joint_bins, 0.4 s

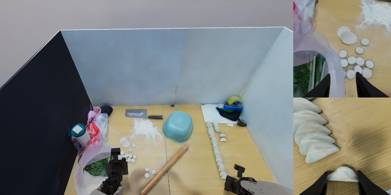R joints -13 -64 69 94 -110 -6 -41, 345 -393 16, 24 -10 -97, -41 -91 -1, 42. L joints -18 28 -24 -105 39 21 -35, 450 211 125, 76 7 -64, 8 -100 0, 35. Torso joints -131. Base. Camera 157 61 927, 68 0 -73, 0 -100 0

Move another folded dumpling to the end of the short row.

128 119 127 140 125 128 125 114 128 128 128 128 128 128 128 102 128 128 128 128
